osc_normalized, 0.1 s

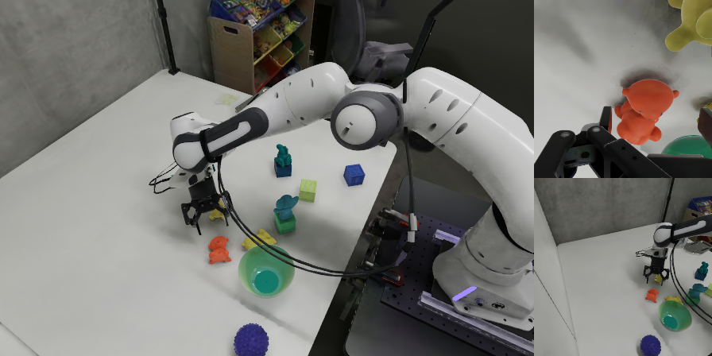R 651 130 61, -39 32 -86, -65 -76 1, 80. Camera 257 523 892, 32 -58 -75, -88 -47 0

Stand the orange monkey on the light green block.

[-0.015, 0.012, -0.035, 0.000, 0.000, 0.000, -0.83]
